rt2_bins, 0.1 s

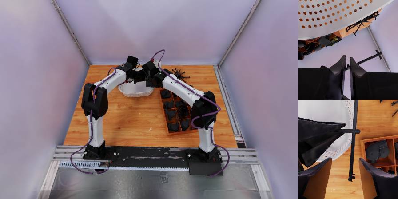R 419 -6 161, 67 5 -74, 3 -100 -5, 50. L 475 13 155, 37 -58 -73, 90 3 43, 3. Camera -110 -2 853, 51 3 -86, 2 -100 -2

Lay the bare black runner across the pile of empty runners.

0 128 128 128 128 128 128 113 128 128 128 128 128 128 255
